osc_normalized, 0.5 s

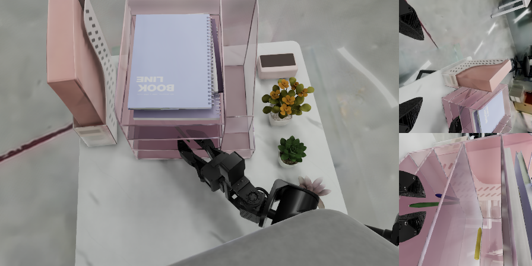R 492 32 85, 82 52 -21, 54 -84 0, 23. L 265 448 373, 75 -29 -59, -36 -93 -1, 92. Camera 142 33 885, 41 -4 -91, -11 -99 0

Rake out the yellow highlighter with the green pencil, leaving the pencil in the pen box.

[-0.001, 0.009, -0.006, 0.000, 0.000, 0.000, 0.63, 0.000, 0.000, 0.000, 0.000, 0.000, 0.000, -1.00]
